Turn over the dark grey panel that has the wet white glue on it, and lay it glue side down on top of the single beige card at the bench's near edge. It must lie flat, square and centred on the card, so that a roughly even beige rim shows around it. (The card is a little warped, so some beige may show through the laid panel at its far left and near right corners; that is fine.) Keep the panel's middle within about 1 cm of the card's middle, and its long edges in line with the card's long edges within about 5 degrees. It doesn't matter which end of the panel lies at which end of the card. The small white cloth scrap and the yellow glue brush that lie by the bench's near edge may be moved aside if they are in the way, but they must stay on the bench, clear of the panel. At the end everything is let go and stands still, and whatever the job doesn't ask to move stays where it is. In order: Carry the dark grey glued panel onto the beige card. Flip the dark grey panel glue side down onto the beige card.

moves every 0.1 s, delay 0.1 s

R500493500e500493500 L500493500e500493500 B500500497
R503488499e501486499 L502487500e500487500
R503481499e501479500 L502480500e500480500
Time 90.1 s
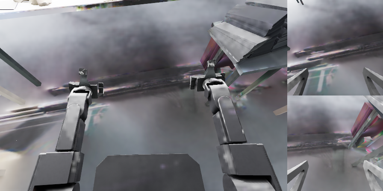C560 R576624351508552585599483501099e584603233 L434631342485555582598516508099e435604225

R502474499e501473499 L502474500e500474500
R502470499e501469499 L501469500e500469500
R502466499e501465499 L501465500e500465500
R502462499e500461499 L501462500e501461500
R500459500e500457500 L502458501e501458500
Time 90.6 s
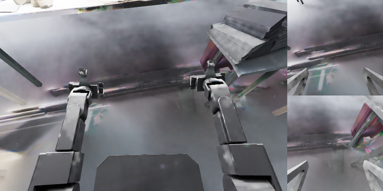C560 R576623351508553585599483501099e584604233 L434630342485557581599515508099e435604225

R501458500e500453499 L501457501e501454500
R502458501e499449499 L501457501e502450500
R504457501e498446499 L501458501e503446500
R503457502e497442499 L502458502e504442500
R503457502e497438499 L501457502e505439500
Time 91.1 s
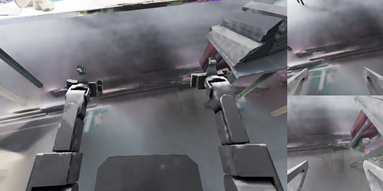C560 R575619350508553584599484501099e585603233 L434626342485557581599515508099e434604225

R503456502e496435499 L501456502e506435500
R503463502e494438498 L501462503e507438500
R503470503e492442498 L501469503e509442499
R503469502e492438498 L501469501e509438499
R503472501e492441498 L501471501e509441499
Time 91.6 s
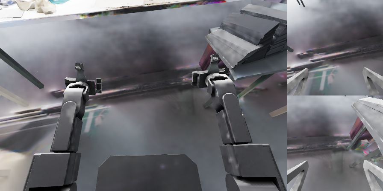C560 R575616350508552585599484501099e586603234 L434623342485556582599515508099e433603226

R503467502e492437497 L501468501e509437499
R503471501e492440497 L501471501e509440499
R503466502e492436497 L501467501e509436499
R503470501e492439497 L501470501e509439499
R503472502e492442497 L501473502e509442499
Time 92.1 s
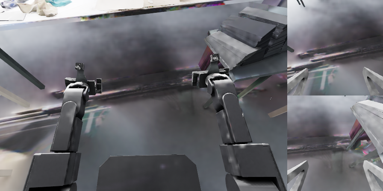C560 R575616350508553585599484501099e586603234 L434623342485556581599515508099e433603226

R503469501e492438497 L501469501e510438499
R503472501e492441497 L501472501e510441499
R503468501e492437497 L500468501e510437499
R503471501e492440497 L500471501e509440499
R503467501e492436497 L500467501e510436499
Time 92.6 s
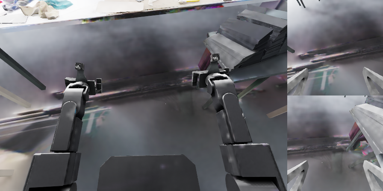C560 R575616350508552585599484501099e586603234 L434623342485556581599515508099e433603226

R503470501e492439497 L500471501e510439499
R503473502e492442497 L500473502e510442499
R503469501e492438497 L500470501e509438499
R503472501e492441497 L501472501e509441499
R503468501e492437497 L501468501e510437499
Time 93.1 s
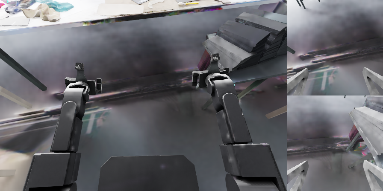C560 R575616350508552585599484501099e586603234 L434623342485556582599515508099e433603226

R503471501e492440497 L501471501e510440499
R503467501e492436497 L501467501e510436499
R503470501e492439497 L500471501e509439499
R503473502e492442497 L501473502e510442499
R503469502e492438497 L500470501e510438499
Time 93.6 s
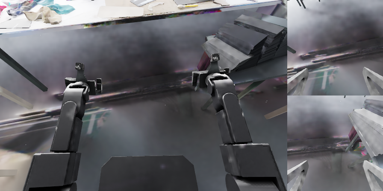C560 R575616350508552585599484501099e586603234 L434623342485556581599515508099e433603226

R503473501e492441497 L500472501e509441499
R503468501e492437497 L500468501e510437499
R503471501e492440497 L500472501e510440499
R503467501e492436497 L500467501e510436499
R503470501e492439497 L500471501e509439499
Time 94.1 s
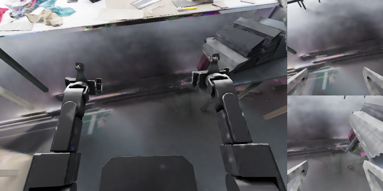C560 R575616350508552585599484501099e586603234 L434623342485556581599515508099e433603226

R503473502e491442497 L500474501e510442499
R503469502e492438497 L500470501e509438499
R503473501e492441497 L500472501e509441499
R503468501e492437497 L501468501e510437499
R503471501e492440497 L501472501e509440499
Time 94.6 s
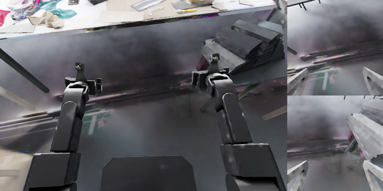C560 R575616350508552585599484501099e586603234 L434623342485556582599515508099e433603226

R503470501e492439497 L500470501e510439499
R503473501e492442497 L501474501e510442499
R503476501e492445497 L500476501e509445499
R503479501e492448497 L500479501e509448499
R503482500e492451497 L500483500e509451499
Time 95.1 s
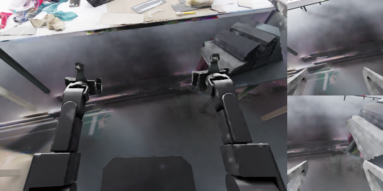C560 R575617351508552585599484501099e586603234 L434623342485555582599515508099e433603226

R503483500e493454497 L500483500e509454499
R503483499e493457497 L500483499e508456499
R502483499e493460497 L500483500e507459499
R500483499e493463498 L500483499e507462499
R499484500e493465498 L500483499e507465499
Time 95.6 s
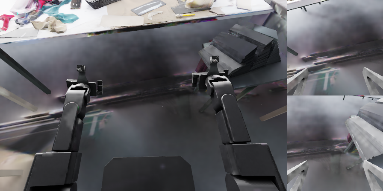C560 R576620351509552585599483500099e586603234 L434626342485556582598516507099e434603226

R500484500e495468498 L500483500e505468499
R501484499e496470498 L500483500e504470499
R500483499e497473498 L500484499e503473499
R499483499e498476499 L500482499e502476499
R499484499e499479499 L500483500e501479500
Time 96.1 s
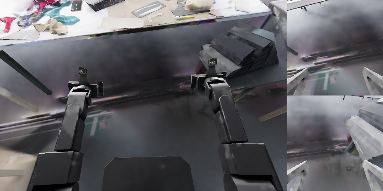C560 R576623351508552585599483500099e585603234 L434630342485556582598516508099e435604225

R500485499e499481499 L500484500e501481500
R500488499e499485499 L500487500e501484500
R500491499e499488499 L500489500e501487500
R500494499e500490499 L500492500e501490500
R500497499 L500495500
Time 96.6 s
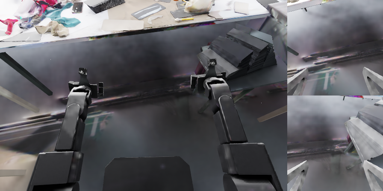C560 R576624351508552585599483500099e584604234 L434630342485556582598516508099e435604225

L500497501
hold
L500498501
hold
hold
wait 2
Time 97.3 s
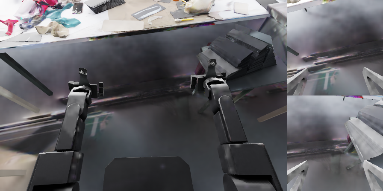C560 R576624351508552585599483500099e584603233 L434630342485556582598516508099e436604225

R495496498500498501471 L512494496501498499470
R490492496500496502471 L523490491501497499470
R487487495500494502484 L537486488501497497483
R487483496501494502500 L540483487502497497500
R489481497501494501500 L541481488503497497500
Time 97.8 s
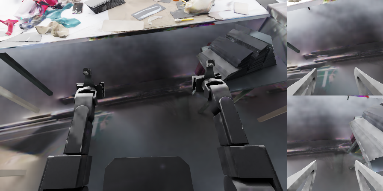C560 R572623349502553585599486506069e585604232 L441628340480556581598515514068e443606223

R489482496501494501500 L540481487502497497500
R488482496501494502500 L540483487502497497500
R489483495501494502500 L539482488502497497500
R489482495501494501500 L540483487502497497500e515499496
R489483495501494501500 L539482487502497497500e510499498
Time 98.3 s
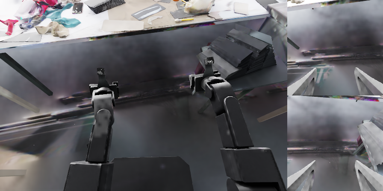C560 R566617347491554584598490516070e586603231 L458621334475555580597511523069e458607220

R488482496502494502500 L540483488502500499500
R488483495501495502500 L536483487502497497500
R489483495501494501500 L541485486501497496500
R488483495501494502500 L541484486502497496500e512498504
R489483495501494501500 L538484487502497497500e505498508
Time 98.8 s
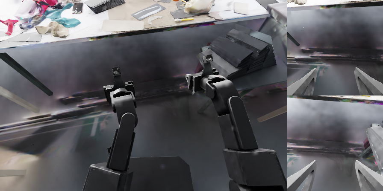C560 R559612344481554582596494526070e588603230 L475614329470554579595507532069e469607220

R488483495501494501500 L538483490502500500500
R488483495501494502500 L535485490501497498500
R489483496501494502500 L542486488501498496500e521495507
R490484496501495501500 L539491487500499497500e512496510
R495487499501497500500e503497502 L521495495e497499512
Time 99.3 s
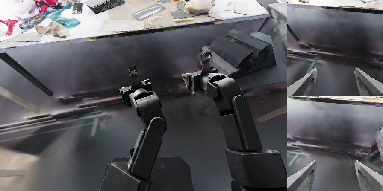C560 R553607341471554579593498535070e589602230 L492606323466553578592502539069e478606222

R495487499502497500500 L516495498500500500500
R494487499502497501500 L517492498501499500500
R496488500501497501500 L516495496e497498515
R497489500 L518496496500500499500e493499519
R498490501501498500500 L513492501503502502500
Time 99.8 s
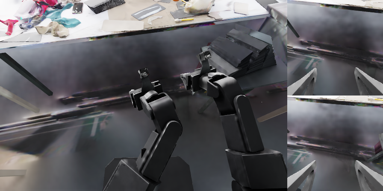C560 R550606339467554577592500540070e589602231 L500604320465553577591500541069e479605226

R496488501502498500500 L510496499
R497488501 L510497496500500500500e494498514
R498488501502498500500 L510498496e492498518
R498488502 L511493502502502502500
R498489502 L506496500
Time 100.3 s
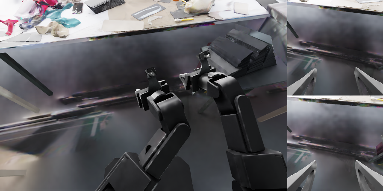C560 R549605338464554576591501542070e589602231 L504602319464553577590499543069e478605232

R499489502 L507499497e493498515
R498489503 L506500498e492498515
R499490503 L504495505502502503500
R499490503 L498499502
R499490503
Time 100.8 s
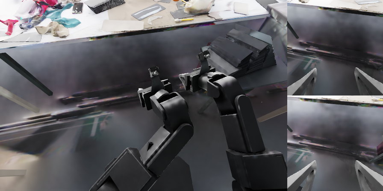C560 R548604338464554576591501542070e590602231 L506601319464552577590499543069e477604236

R499490503 L498501500
R500492503 L498501500
R500495502
R501497501
R500497500
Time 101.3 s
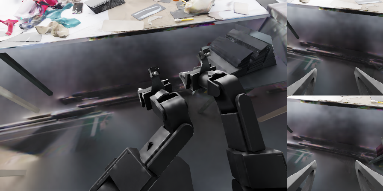C560 R548602339464552577590500543070e590602232 L506602319464553577590500543069e477604236

R501498500
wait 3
B505498501
B509497502
B514495503
B517493503
B519492503
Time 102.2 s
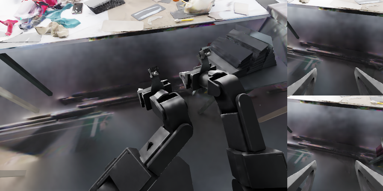C560 R548602339464552577590500543070e590602232 L506602319463553577590500543069e476604236

B519492503
B519492503
B519492504
B519492504
B519492504
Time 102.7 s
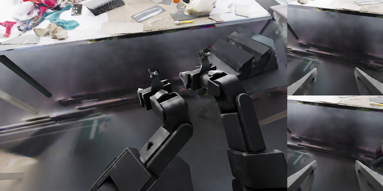C560 R548602339464552577590500543070e590602232 L506602319463553577590500543069e476604236

B519492504
B519492504
B519492503
B519492503
B519492503
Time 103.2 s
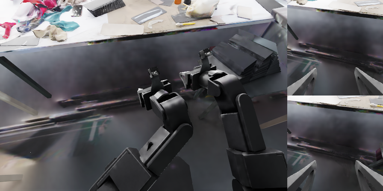C560 R548602339464552577590500543070e590602232 L506602319463553577590500543069e476604236

B519492504
B519492504
B519492504
B519492504
B519492503
